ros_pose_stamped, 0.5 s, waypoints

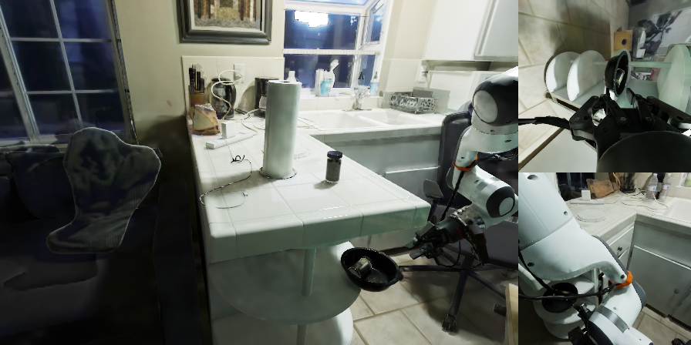R 359 -309 -226, 60 63 -49, 34 36 87, 43. Camera 295 575 341, 58 -72 -38, -78 -63 1
pose: {position: {x: 0.3586, y: -0.3095, z: -0.2265}, orientation: {x: 0.320, y: 0.803, z: 0.468, w: 0.184}}
gripper: {position: 0.0425}

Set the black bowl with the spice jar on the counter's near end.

pose: {position: {x: 0.3928, y: -0.2571, z: -0.2642}, orientation: {x: 0.321, y: 0.804, z: 0.465, w: 0.183}}
gripper: {position: 0.0426}
